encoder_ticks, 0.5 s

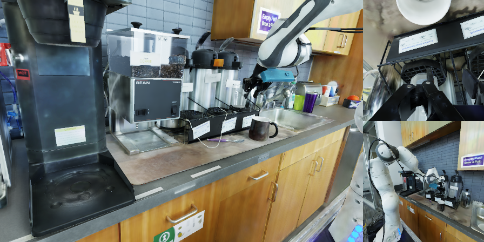R joints -12 -11 -11 -143 -8 161 4, 524 -227 199, 44 -21 -87, 37 93 -3, 44. Camera -32 623 345, 75 -60 -29, -61 -79 6
1907,1928,1919,426,1959,3884,2092,44

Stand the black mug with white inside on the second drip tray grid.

1915,1898,1904,315,1989,3974,2077,43
